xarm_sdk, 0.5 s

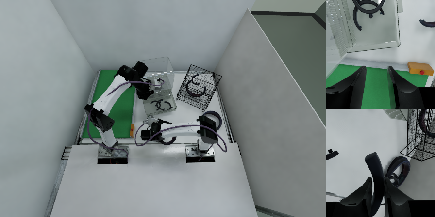R 141 -76 164, 74 -22 -64, 52 -42 74, 14. L 295 76 268, 8 -46 -88, -99 -11 -3, 29. Camera -164 1 964, 47 -4 -88, -2 -100 4
right.set_servo_cartesian([141.1, -76.4, 163.7, 130.8, -11.4, 63.9])
right.set_gripper_position(135)
left.set_servo_cartesian([295.0, 76.5, 267.7, -178.2, -28.0, -84.7])
left.set_gripper_position(270)

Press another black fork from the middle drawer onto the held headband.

right.set_servo_cartesian([147.1, -74.8, 167.3, 128.6, -12.7, 65.0])
right.set_gripper_position(0)
left.set_servo_cartesian([307.8, -20.3, 171.9, -175.1, -18.7, -106.4])
left.set_gripper_position(220)
